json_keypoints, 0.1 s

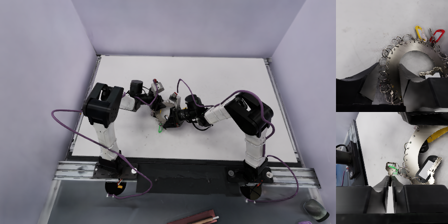R 228 84 47, 2 92 -39, 64 -31 -70, 9. L 375 104 34, 37 -83 -41, -89 -44 9, 42. Camera -186 41 880, 51 3 -86, 3 -100 -2
{"right": {"points": [226.5, -26.3, 94.7, 219.2, 88.5, 57.6, 237.8, 79.5, 37.4]}, "left": {"points": [330.9, 204.1, 83.5, 347.2, 90.5, 36.4, 403.0, 118.0, 30.9]}}

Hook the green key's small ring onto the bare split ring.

{"right": {"points": [225.8, -26.5, 93.3, 220.9, 86.7, 52.6, 233.8, 80.4, 38.6]}, "left": {"points": [330.0, 204.0, 82.3, 351.8, 93.6, 33.0, 398.0, 117.0, 28.6]}}
